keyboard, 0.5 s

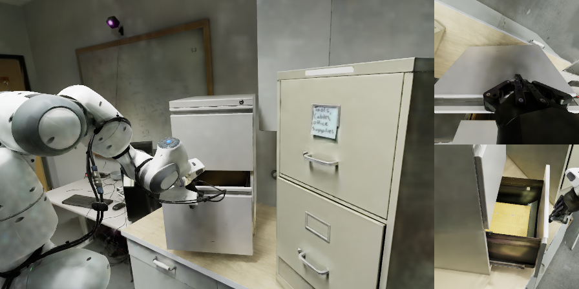R -126 467 927, 10 87 48, -97 -1 22, 0. Camera 739, -1 23 97, 100 5 0

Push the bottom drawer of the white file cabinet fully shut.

> d12 f1 w67 x1
